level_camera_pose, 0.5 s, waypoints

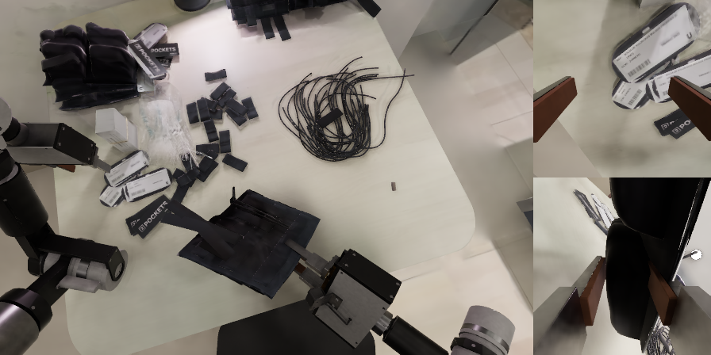R 10 519 8, -78 23 58, 22 -77 60, 29. L -416 559 186, 2 100 -1, 100 -2 -4, 74. Camera 640, -6 96 27, 100 6 0
R503630252422523558522423560029 L396640296502600499600498496074

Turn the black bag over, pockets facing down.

R504634259427529562479404520028
